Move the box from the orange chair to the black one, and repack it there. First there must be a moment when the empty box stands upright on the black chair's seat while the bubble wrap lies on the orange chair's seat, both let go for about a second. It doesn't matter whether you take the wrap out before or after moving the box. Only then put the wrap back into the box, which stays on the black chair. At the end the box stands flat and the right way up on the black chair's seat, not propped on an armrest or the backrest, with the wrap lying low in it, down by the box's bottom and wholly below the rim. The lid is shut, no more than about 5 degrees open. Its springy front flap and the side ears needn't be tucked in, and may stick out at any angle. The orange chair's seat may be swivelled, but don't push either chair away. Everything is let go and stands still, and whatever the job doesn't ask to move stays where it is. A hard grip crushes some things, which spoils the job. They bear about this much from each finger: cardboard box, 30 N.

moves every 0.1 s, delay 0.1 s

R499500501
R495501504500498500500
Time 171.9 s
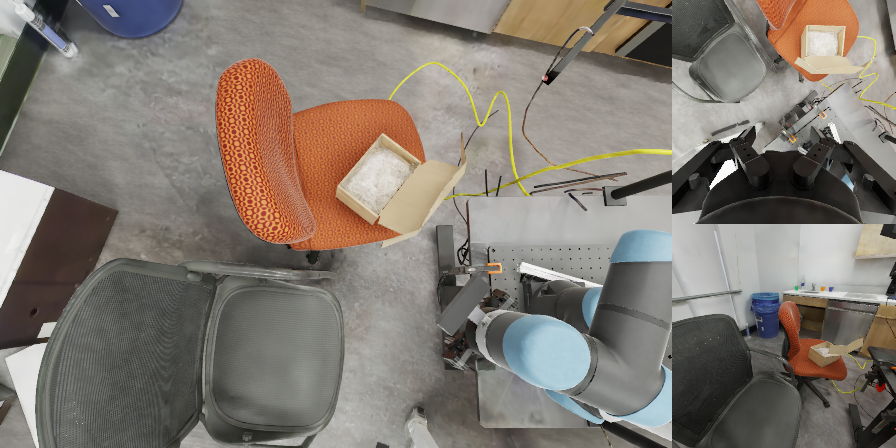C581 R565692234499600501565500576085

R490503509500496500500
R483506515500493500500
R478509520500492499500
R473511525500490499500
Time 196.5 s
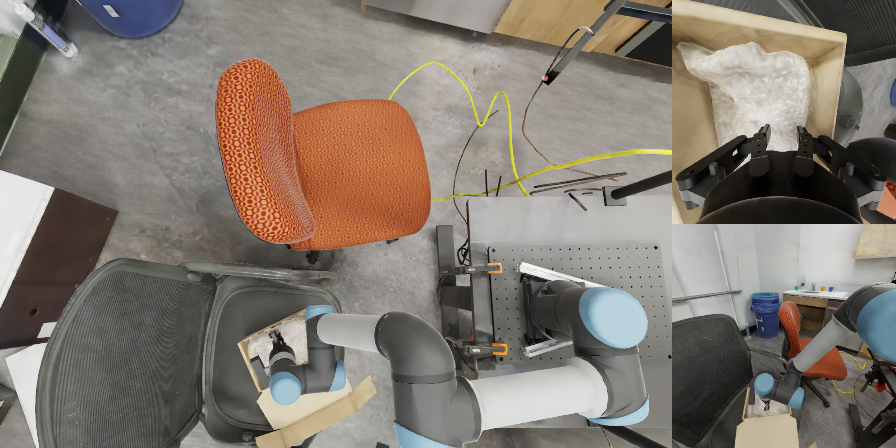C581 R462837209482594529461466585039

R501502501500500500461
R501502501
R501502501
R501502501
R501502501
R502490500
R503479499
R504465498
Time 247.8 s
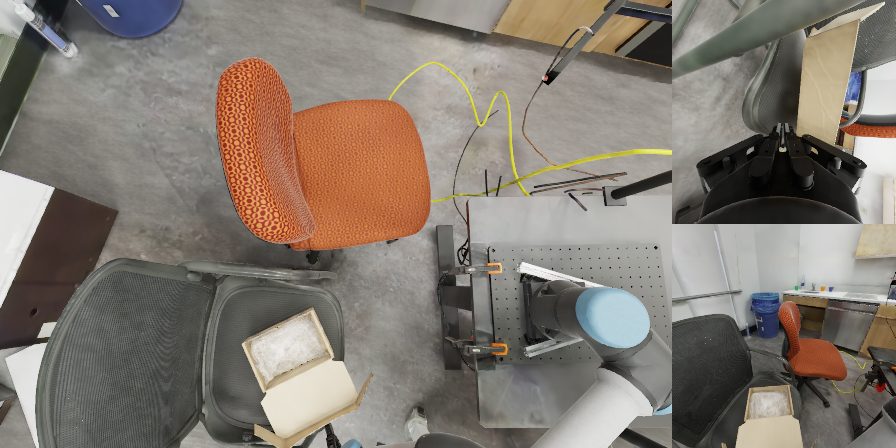C581 R500839143464552577477414547005

R500501498
R500499498
R500499498
hold
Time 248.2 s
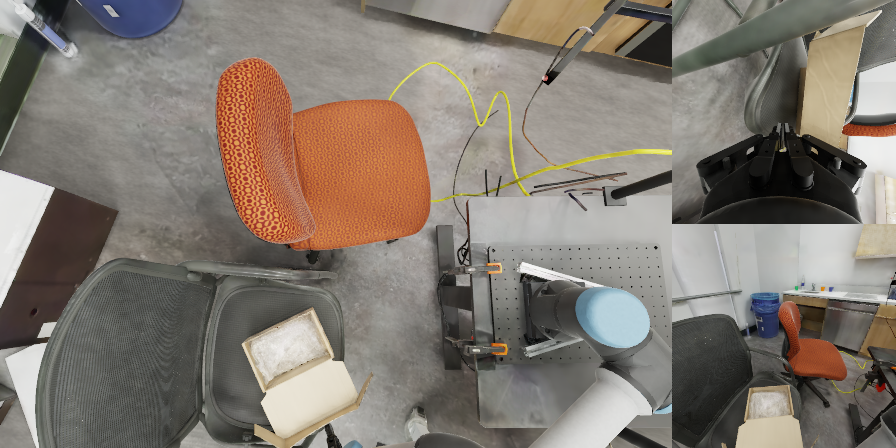C581 R500840142462548579479412543005

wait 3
R497501504
R495504509
R494505513
R494507514
R494507516
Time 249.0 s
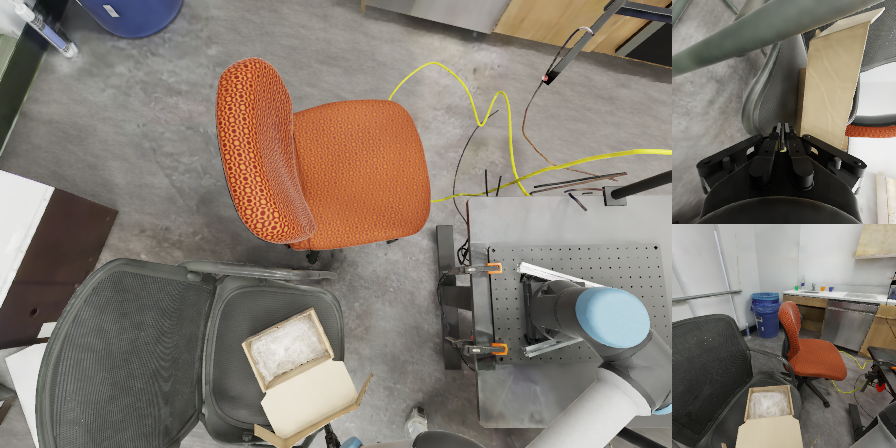C581 R498841144461548578479412544005

R494508516
R494504517
R494501517
R495500515
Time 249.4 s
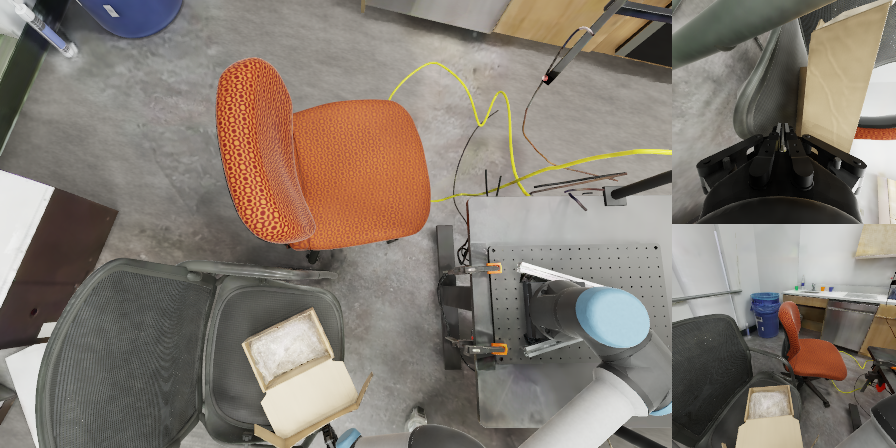C581 R496842149461548578479412544005

R496491510
R497483506
R498476504
R497475502
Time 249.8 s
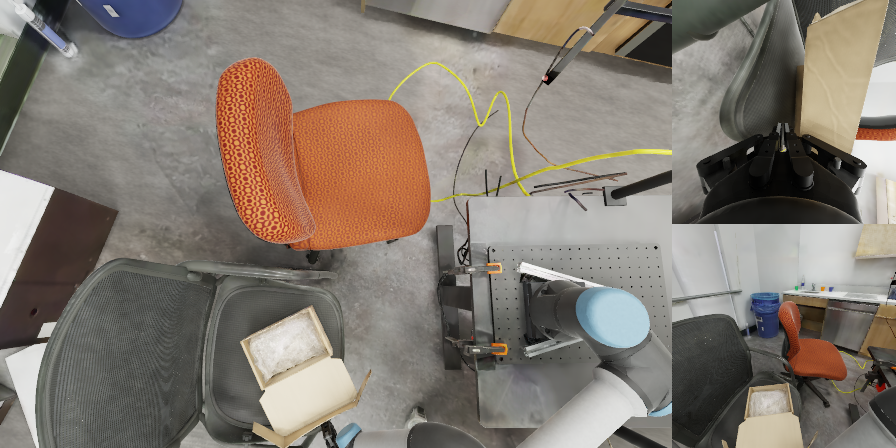C581 R496840152461548579478412543005

R496475502
R496475503
R496475504
R496474504
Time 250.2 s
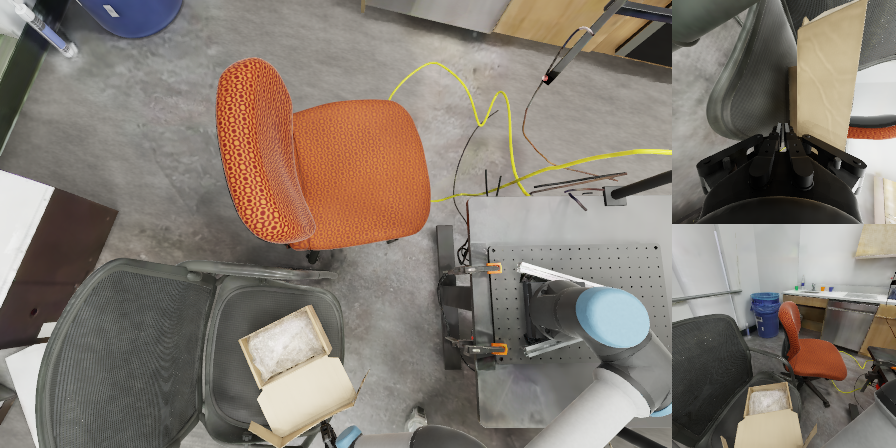C581 R495832153462548579478412543005

R495475504
R495475505
R495475506
R495474506
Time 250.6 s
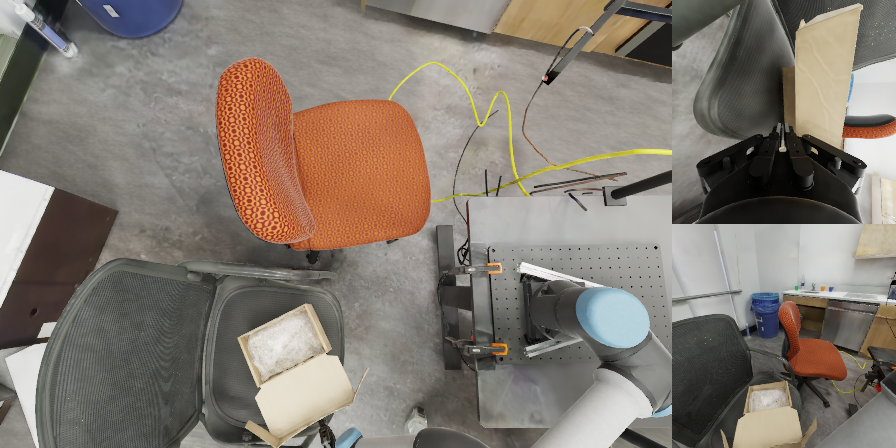C581 R495825154462548579478412543005

R495475507
R494475508
R494476509
R494476510
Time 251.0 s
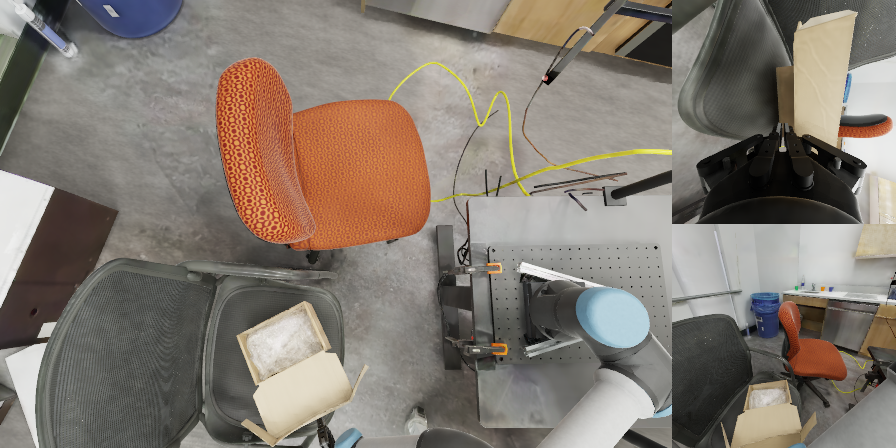C581 R494818156462548579478412543005

R494477511
R493477512
R493478511
R493478512
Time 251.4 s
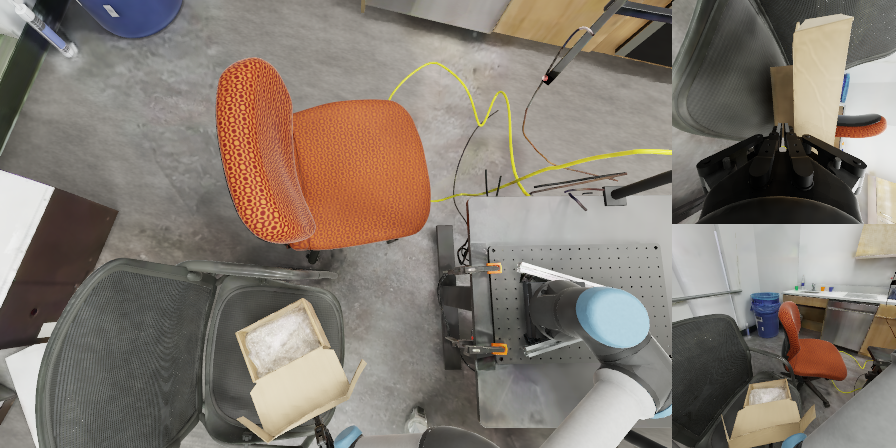C581 R492811159462548579478412543005

R495485508
R496490505
R498496502
R498496502
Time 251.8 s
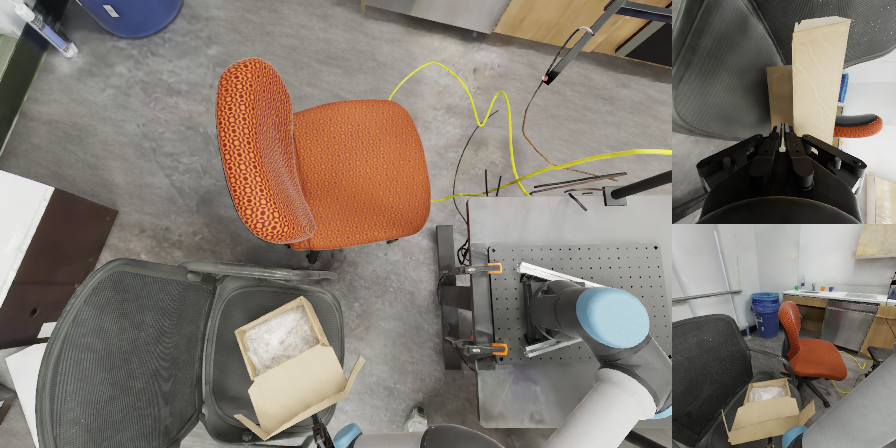C581 R491807161462548579478412543005

R498496501
R498496501
R499497501
R499498501
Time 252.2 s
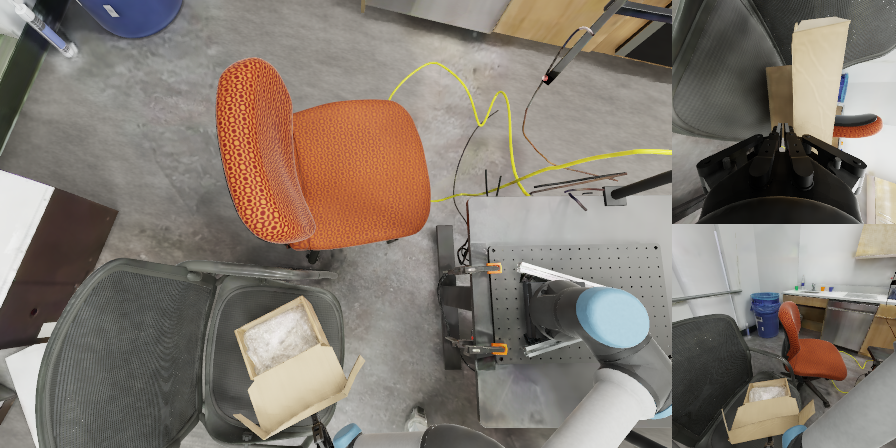C581 R491807161462548579479412543005

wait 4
R501505497
R502511495
R502512495
R503514495
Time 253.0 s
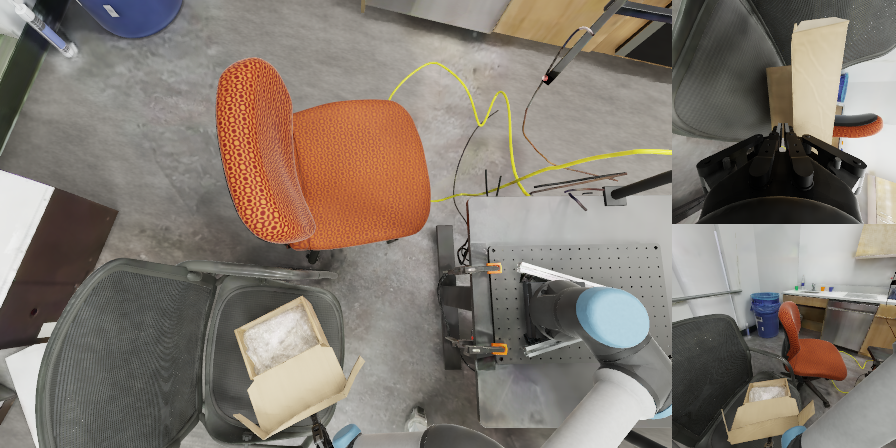C581 R491808161462548579479412544005

R504516494
R505516494
R505516493
R505517493
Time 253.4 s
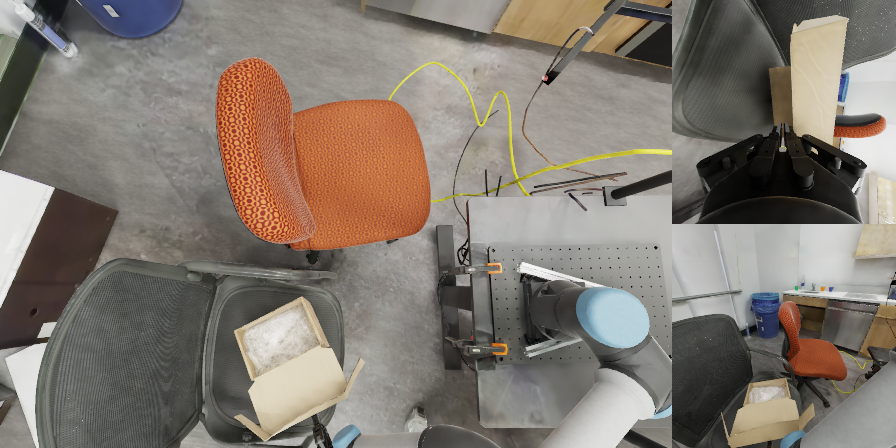C581 R491811159462548579479412544005

R505517493
R505518494
R505518494
R505517495
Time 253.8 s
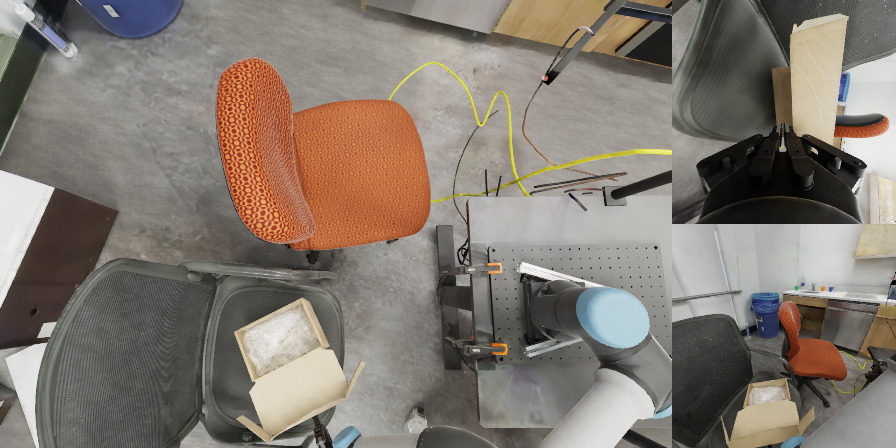C581 R492815157461548579480412544005

R505517495
R505519494
R505518494
R505518495
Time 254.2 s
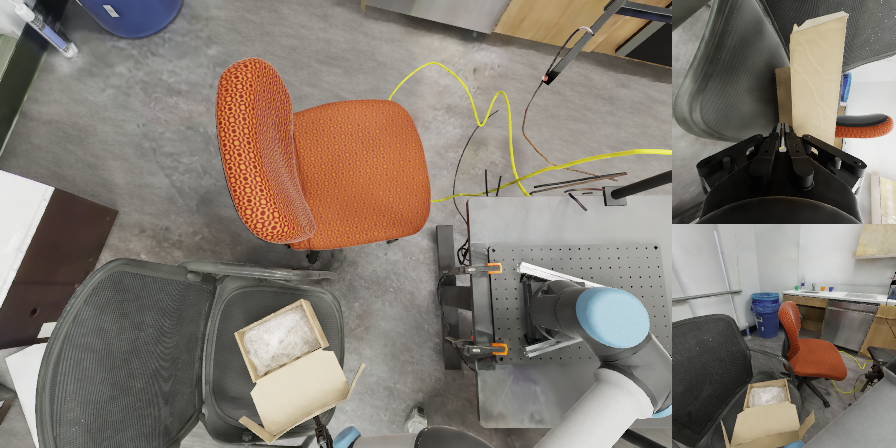C581 R492819156461548579480412544005

R505518496
R505522495
R506522495
R506522495
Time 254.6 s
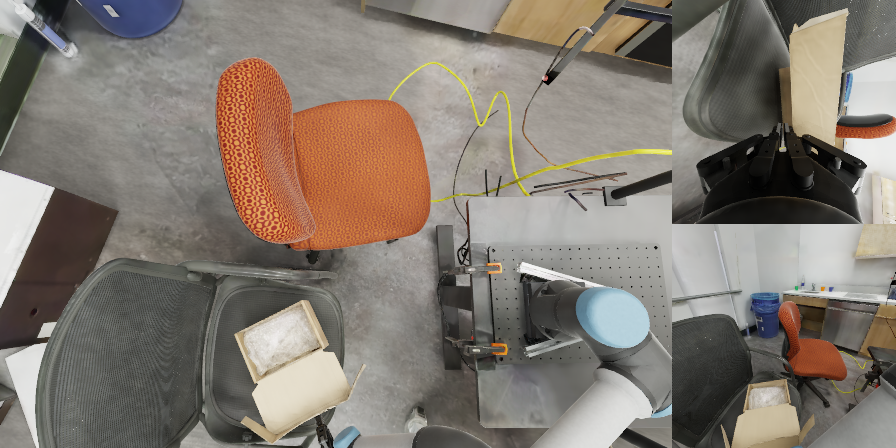C581 R493824155461548579480412544005

R506522495
R505521496
R505521497
R504520497
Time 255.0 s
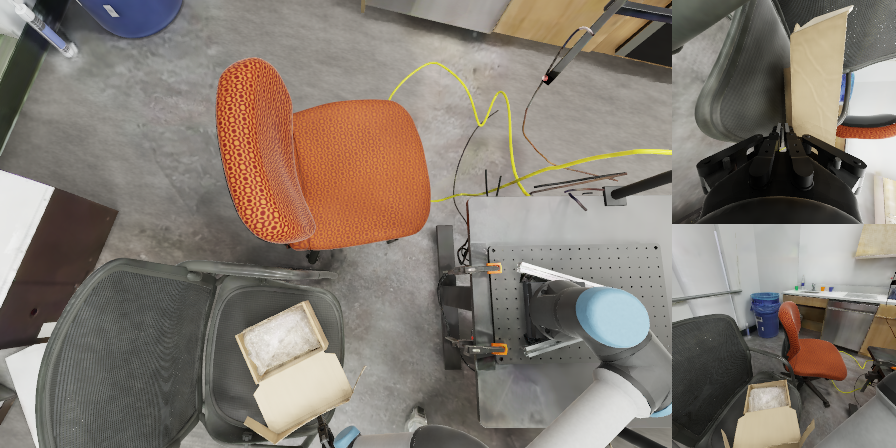C581 R494830154462548579480412544005

R504520497
R504519497
R505519498
R505519498
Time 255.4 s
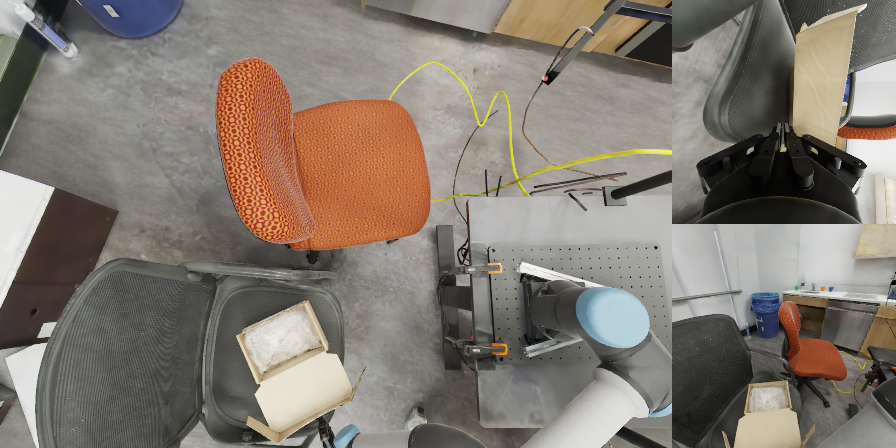C581 R494834153462548579479412544005

R504520498
R504520497
R504520497
R506519496
